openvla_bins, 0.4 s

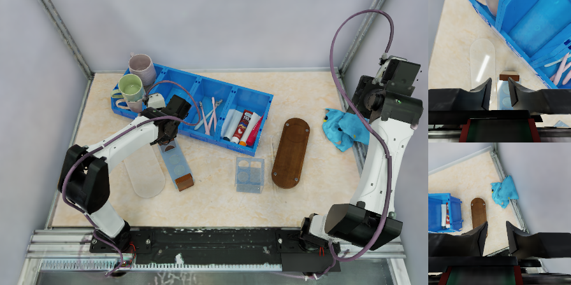R 423 -96 785, 29 -25 92, 92 32 -21, 47. L -200 -26 986, -40 -11 91, 88 -33 35, 40. Camera 964, -3 -49 -87

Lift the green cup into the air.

128 128 128 128 128 128 137 115 91 136 151 128 137 126
